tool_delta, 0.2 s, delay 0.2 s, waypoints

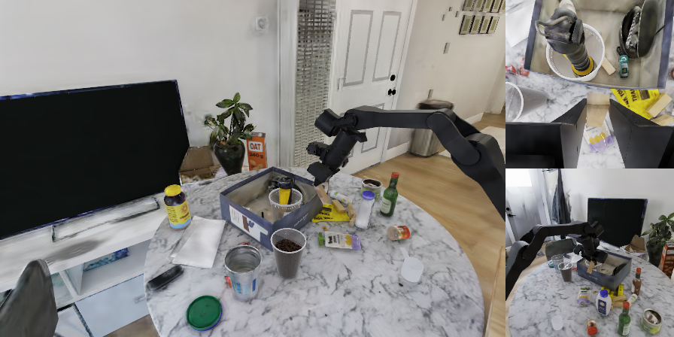R 196 401 701, -37 91 18, 62 10 78, 20. Camera 604, -2 44 90, 100 5 0

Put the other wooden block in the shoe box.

R571568519487533503480
